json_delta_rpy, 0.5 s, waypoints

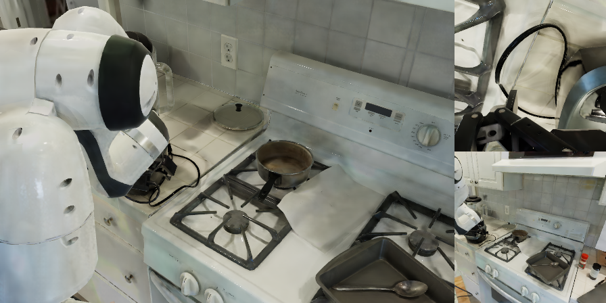R 339 482 83, 38 24 -89, -62 78 -5, 85. Camera 6 -371 827, 44 67 -60, 84 -55 0

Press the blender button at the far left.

{"arm": {"position": {"x": -34.8, "y": 11.9, "z": 40.4}, "rotation": {"roll": 0.1, "pitch": 0.1, "yaw": -0.1}, "grip": 0.99}}
